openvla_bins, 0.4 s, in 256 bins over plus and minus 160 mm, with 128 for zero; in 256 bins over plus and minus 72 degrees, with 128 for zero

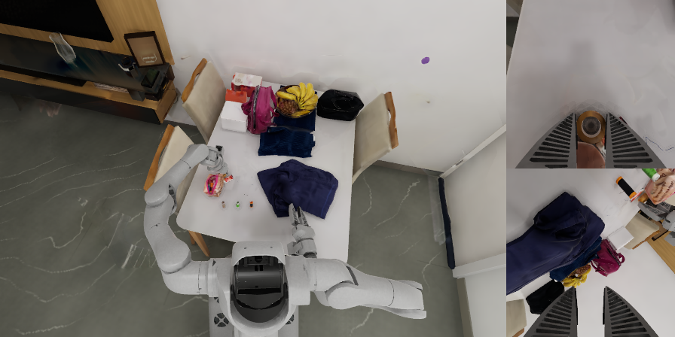R 199 188 1239, -12 -71 69, -81 -34 -48, 39. L -175 16 1498, 6 22 97, 98 17 -10, 42. Camera 1330, 1 -52 -86

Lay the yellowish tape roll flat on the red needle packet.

128 128 128 128 128 128 86 157 143 122 128 138 143 84
